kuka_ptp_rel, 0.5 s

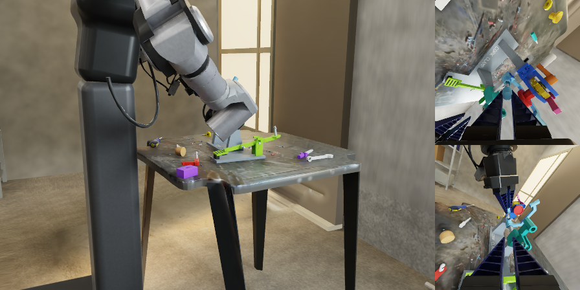R joints -12 -47 47 -83 17 -46 -82, 293 -47 156, 29 96 -5, 80 -21 55, 17. L joints -3 20 -43 -137 -15 89 -88, 317 88 169, 60 -4 -80, 60 68 42, 18. Camera -218 -1180 325, 39 90 -22, 92 -40 0

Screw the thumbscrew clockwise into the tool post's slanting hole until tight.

R: GRIP(16.8)
L: PTP_REL {A1 0.73, A2 -0.40, A3 -2.66, A4 3.77, A5 -5.92, A6 -4.25, A7 -2.76}
L: GRIP(0.0)
